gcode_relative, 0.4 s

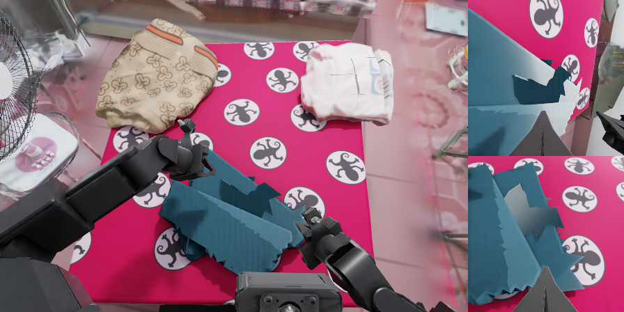R 270 -98 137, 63 43 -64, 60 -80 5, 0. L 396 113 161, 10 -64 -77, -7 -77 63, 0. Camera 85 44 849, 46 2 -89, 3 -100 -1

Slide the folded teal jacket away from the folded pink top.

T1 G91 G1 X19.5 Y-48.1 Z20.7 A0.5 B-1.3 C-6.7 S0.0
T2 G91 G1 X-30.2 Y3.1 Z-35.7 A2.5 B-3.4 C5.2 S0.0
